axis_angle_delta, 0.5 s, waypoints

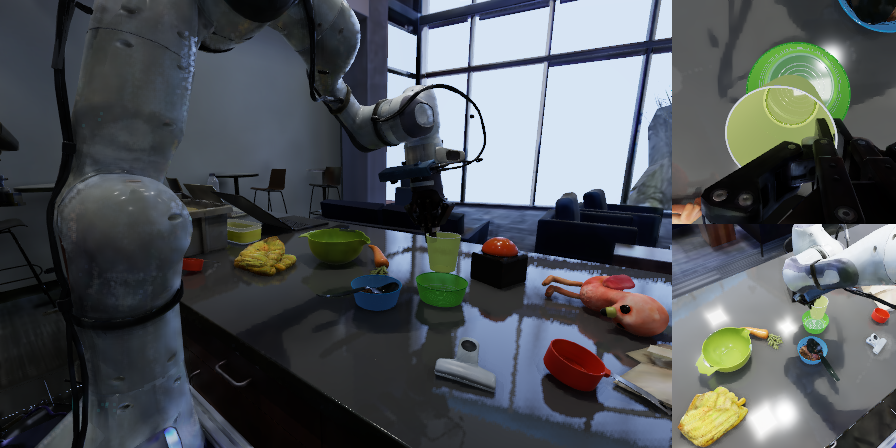R 605 -109 148, -3 -15 -99, 18 97 -15, 4. Camera -110 -447 345, 73 65 -21, 67 -75 -2

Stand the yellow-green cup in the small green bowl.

position: -0.2 0.3 -4.9; rotation: -0.04 -0.99 0.11 2.3; gripper: 0.0
